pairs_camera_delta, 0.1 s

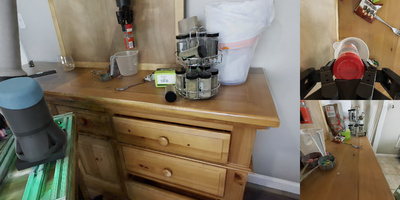R -124 -384 987, 9 89 45, -38 45 -81, 49. Camera 346, -10 -89 -45

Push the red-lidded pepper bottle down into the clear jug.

position x=-12 y=+4 z=+2 rotation rx=-0.1 ry=+0.0 rz=+0.1 grip=-40
